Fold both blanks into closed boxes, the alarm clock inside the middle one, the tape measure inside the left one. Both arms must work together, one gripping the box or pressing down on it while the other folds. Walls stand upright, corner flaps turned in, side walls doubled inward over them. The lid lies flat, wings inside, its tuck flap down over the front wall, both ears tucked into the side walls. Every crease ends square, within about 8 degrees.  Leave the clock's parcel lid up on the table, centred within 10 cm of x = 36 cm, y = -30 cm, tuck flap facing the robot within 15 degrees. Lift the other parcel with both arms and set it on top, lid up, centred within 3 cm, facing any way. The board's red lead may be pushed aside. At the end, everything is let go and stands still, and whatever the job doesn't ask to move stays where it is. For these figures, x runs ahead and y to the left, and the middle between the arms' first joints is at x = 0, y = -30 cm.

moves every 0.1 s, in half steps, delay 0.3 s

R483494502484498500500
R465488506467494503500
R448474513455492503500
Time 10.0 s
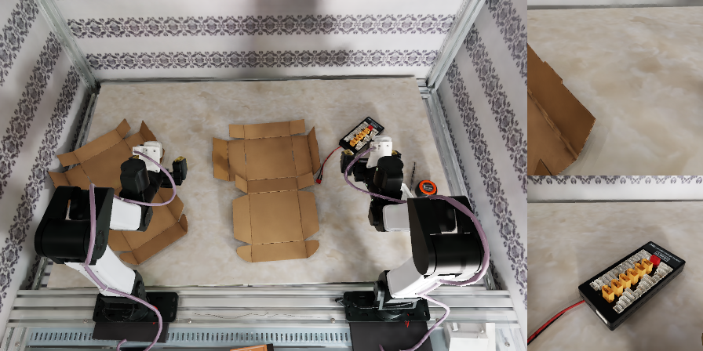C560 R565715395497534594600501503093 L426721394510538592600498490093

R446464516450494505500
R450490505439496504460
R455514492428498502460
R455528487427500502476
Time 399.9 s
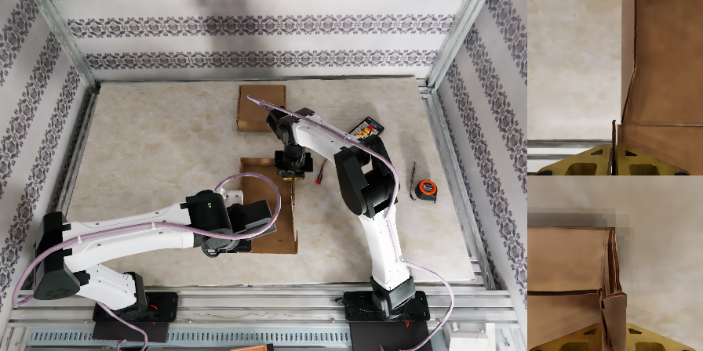C560 R516735384501600497600499500005 L480697328502596529600498499000

L497510494495500502500
L498510492495500502500
L498510495495500502500
L498510495
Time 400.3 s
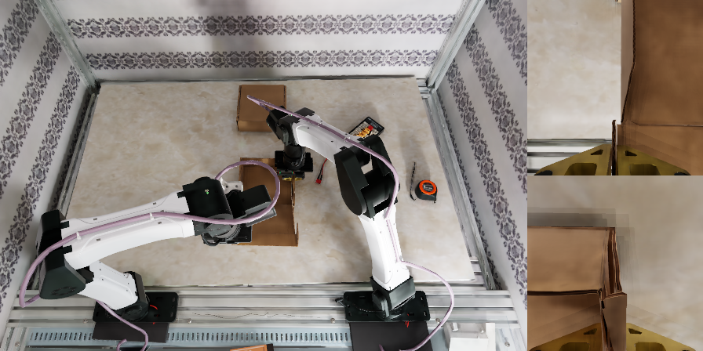C560 R516735384501600497600499500005 L480696329502596527600499499000

L498510495
L498510495
L498510495
L497510496
L497508496
L496508498
L496506498
L497506501
L497502501
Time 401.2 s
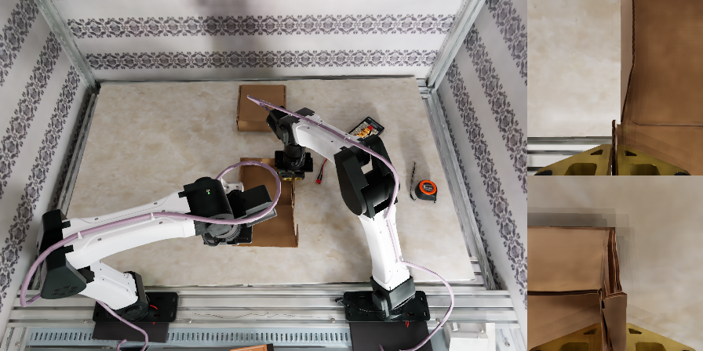C560 R516735384501600497600499500005 L480696329501597526600499499000

L498502504
hold
hold
hold
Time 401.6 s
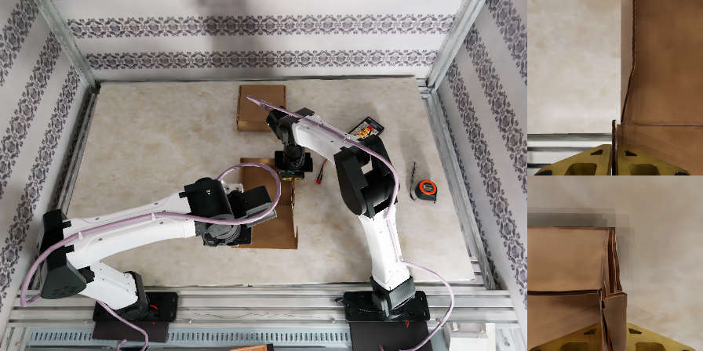C560 R515735384501600497600499500005 L480697328501597525600499499000

hold
L501500503502500501536
L501498503502500501536
L501498503500500500523
R499500493 L503498504
R499500493 L503498504
R499500493 L504498502
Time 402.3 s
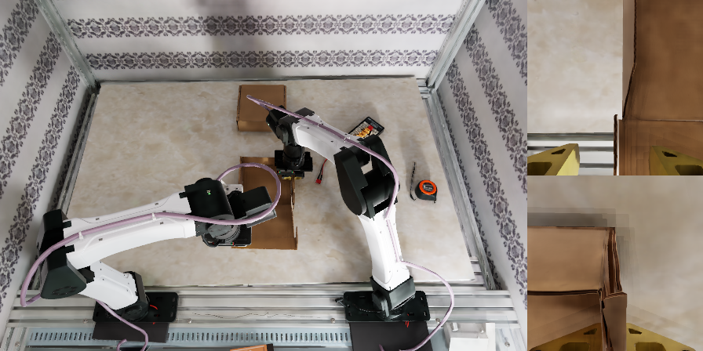C560 R515735385501600499600499500005 L479697328500597524600500499035

R499500493 L503470495505500491500
R499500493 L505440487508502484500
R499500493 L504426484510502481500
R499500493 L501412489519500465500
R501500494 L490414497525498454500
R501500494 L469436524521500452500
R501500494 L457462547515502456500
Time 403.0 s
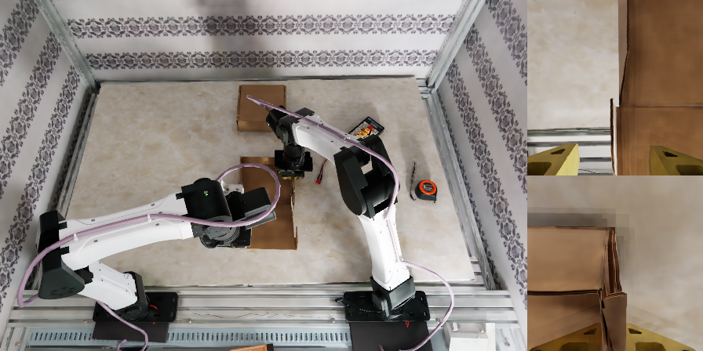C560 R515735385501600499600499500005 L480692326505596526600496495035

R501500494 L458482566512506461500
R496488498499490502495 L470486568510516460500
R491474504499478502495 L478484566511526458500
R486462509501468503495 L485478562514530457500
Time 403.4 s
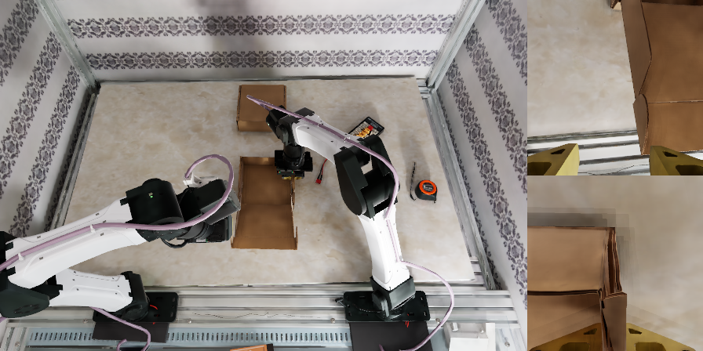C560 R516735385501600499600499500005 L470686329518593532598481498035

R481466515503462504495 L487474563516532457500
R483480511502458501495 L488472564516536457500
R486494506498458499495 L488470564518534458500
R482502504498458499495 L493472569521536457500
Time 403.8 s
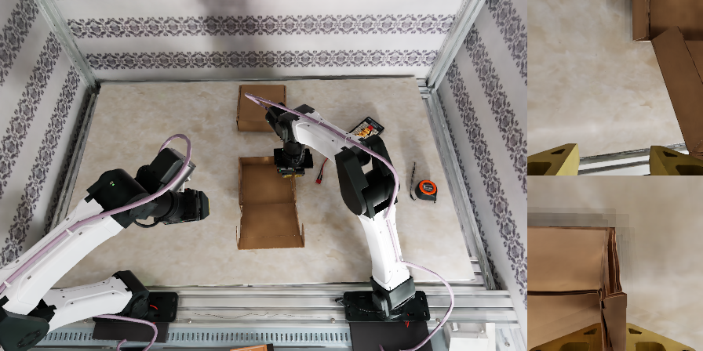C560 R515731386500600500599500510005 L458688341531590530595468499035

R479508505496456498495 L495480572521538457500
R477516501495456497495 L495486577521536457500
R474524502495454497495 L508486583524536456500
R473532499494454494495 L519484592529536454500
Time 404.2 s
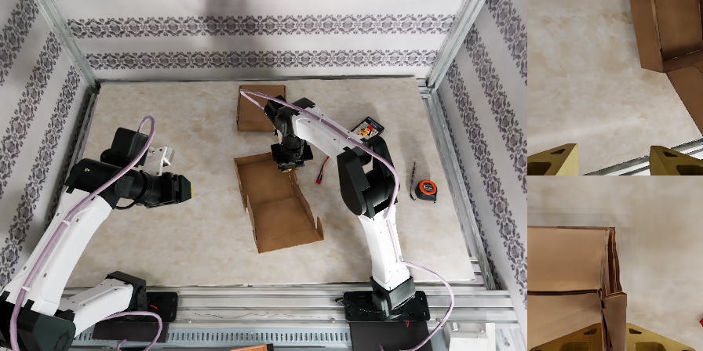C560 R513728388499600502597500526005 L450688349544585528589455495035

R475534496494456494495 L525478593533532456500
R474532497494456494495 L534478598534528457500
R476530498494458494495 L544474601536526458500
R475530500494458494495 L548478601535522460500
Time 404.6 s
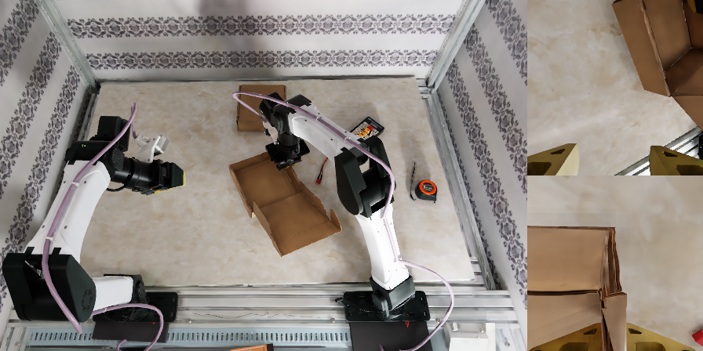C560 R510726389499600503590500544005 L447693359561577520579440489035

R474532497494458494495 L555482600532520461464
R474534493494458494495 L561484598531518462464
R474534493494458494495 L564480596531518462486
R474532493494458494495 L564482596530518461500
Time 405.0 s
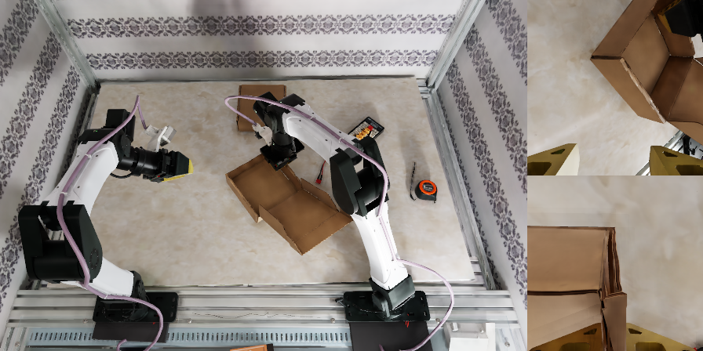C560 R507726389499600503580499560005 L450699370573566516568429482025

R472532494494458494495 L562482597526516460500
R474532493494460494495 L556482594524514459500
R473534490494458494495 L557482592523514460500
R473534488494458494495 L557482592523516458500
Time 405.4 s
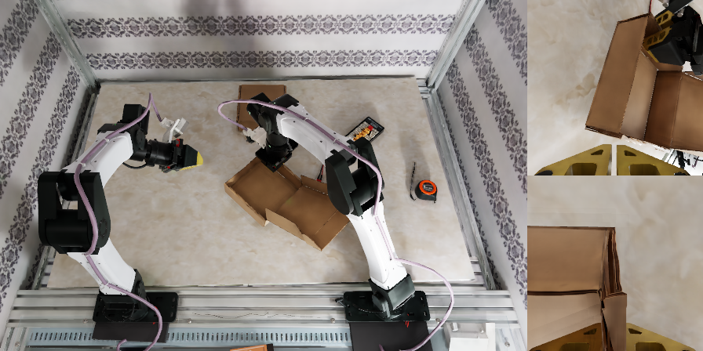C560 R504726389499600502567499574005 L457704382582556513557422474000

R472534489494460494495 L557480589522516459500
R470534488494458494495 L556484587519516460500
R469536486494458494495 L553486583519514460500
R473536483494460494495 L552484577520514463500
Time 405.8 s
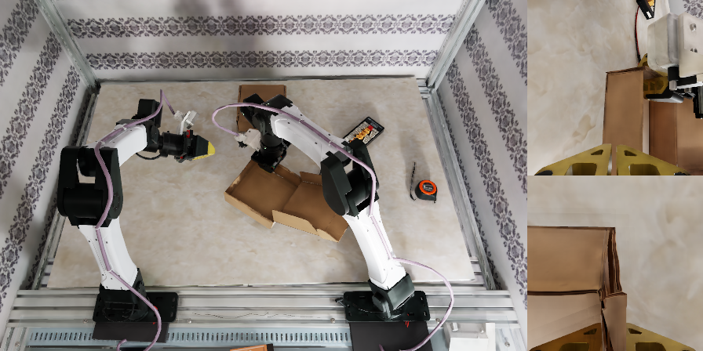C560 R500726388499600503552498585005 L463710394589544511545416470000

R469536481494454494495 L534474550516510474500
R466536479494450494495 L519462528516508483500
R460534477494444494495 L512452516516506488500
R459536471494442494495 L510452515516506488500
